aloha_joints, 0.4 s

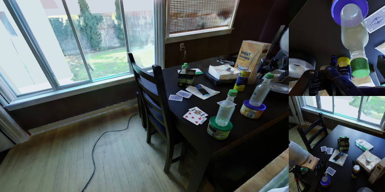R joints -40 -19 -14 -166 -20 174 12, 295 -342 213, 30 -33 -89, 74 67 0, 63. Camera 84 342 462, 78 -31 -54, -41 -91 -8
[-0.703, -0.334, -0.244, -2.893, -0.352, 3.037, 0.207, 0.72]

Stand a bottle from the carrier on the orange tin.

[-0.661, -0.625, -0.193, -2.903, -0.317, 2.751, 0.238, 0.75]
